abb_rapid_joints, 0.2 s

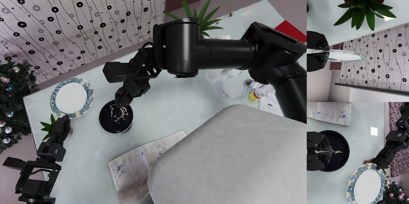R joints -73 -25 70 -112 -45 63 39, 375 122 250, -9 61 -79, 99 14 0, 2. L joints 39 37 28 -114 132 30 9, 408 334 194, 87 -40 -30, 27 -12 95, 3. Camera 152 62 858, 29 -10 -95, -34 -94 0
T_ROB_R: MoveAbsJ [-72.9,-24.9,70.1,-111.7,-44.5,62.8,39.0], vmax, fine, tool0;
T_ROB_R: g_MoveTo 1.7;
T_ROB_L: MoveAbsJ [39.2,37.0,28.0,-114.5,132.3,29.7,8.7], vmax, fine, tool0;
T_ROB_L: g_MoveTo 2.9;

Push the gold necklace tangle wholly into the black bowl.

T_ROB_R: MoveAbsJ [-73.0,-24.9,70.0,-111.7,-44.6,62.8,39.0], vmax, fine, tool0;
T_ROB_R: g_MoveTo 0.0;
T_ROB_L: g_MoveTo 0.0;
